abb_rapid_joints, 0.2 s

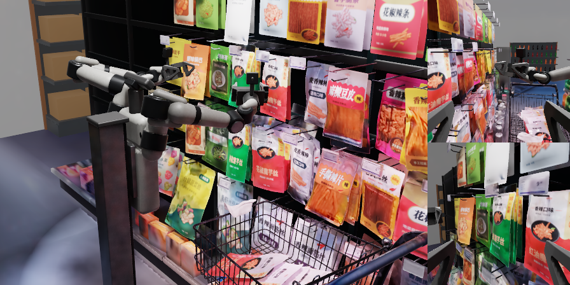R joints -75 124 -74 -129 114 -25 -69, 365 -275 1338, 54 77 34, 82 -57 -1, 89. L joints -71 118 -63 -147 109 -22 -65, 324 95 1345, 16 -94 29, -99 -17 -1, 89. Torso joints 599. Base. Camera -829 -1647 1768, 56 75 -34, 80 -60 0
T_ROB_R: MoveAbsJ [-74.6,124.3,-73.8,-128.6,113.8,-25.0,-68.6], vmax, fine, tool0;
T_ROB_R: g_MoveTo 89.2;
T_ROB_L: MoveAbsJ [-71.4,117.7,-62.6,-147.2,109.2,-22.0,-65.0], vmax, fine, tool0;
T_ROB_L: g_MoveTo 89.0;
Set_torso [598.8];
Set_base [0.0,0.0,0.0];

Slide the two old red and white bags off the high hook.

T_ROB_L: g_MoveTo 88.9;
Set_base [7.5,-6.7,0.0];
